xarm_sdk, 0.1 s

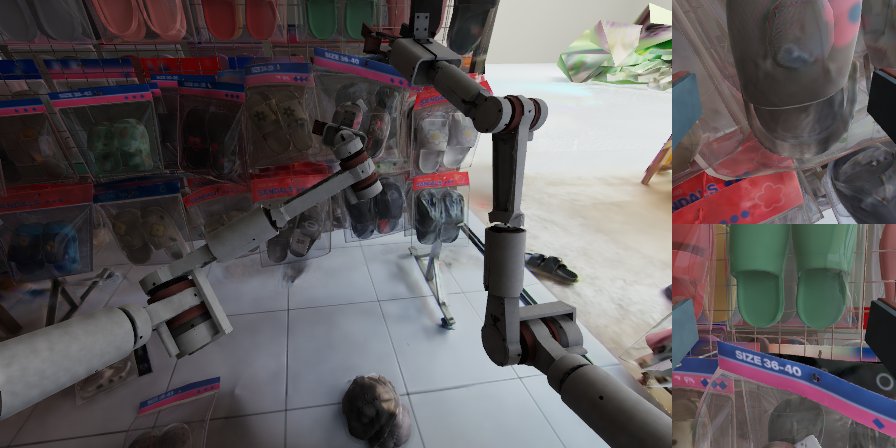R 786 -84 1017, 88 36 30, 38 -92 0, 77. L 859 -7 796, 98 2 -21, -4 -96 -27, 77. Base. Camera 108 1 1015, 83 1 -55, 1 -100 0
right.set_servo_cartesian([785.9, -84.4, 1017.3, -0.2, -72.4, -157.3])
right.set_gripper_position(837)
left.set_servo_cartesian([858.8, -6.8, 796.2, -127.6, -69.9, -53.0])
left.set_gripper_position(834)
base.move(0.0, 0.0, 0.0)

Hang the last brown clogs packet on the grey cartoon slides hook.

right.set_servo_cartesian([785.8, -84.3, 1017.3, -0.3, -72.4, -157.3])
right.set_gripper_position(849)
left.set_servo_cartesian([852.6, -6.3, 800.7, -127.6, -69.9, -53.0])
left.set_gripper_position(848)
